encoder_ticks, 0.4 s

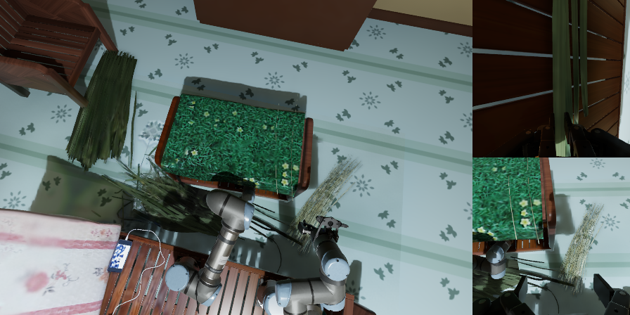R joints -72 -54 -112 -78 83 16, 372 -293 625, 46 1 -89, 1 -100 -1, 88. L joints -102 -156 -103 30 101 -102, 675 16 25, 66 6 -75, 75 5 66, 16. Camera 238 12 1696, 30 8 -95, 24 -97 0
1233,1437,779,1157,2987,2233,88,890,271,872,2390,3196,889,16

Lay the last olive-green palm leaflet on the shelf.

1233,1437,779,1157,2987,2233,88,890,279,862,2396,3194,886,29
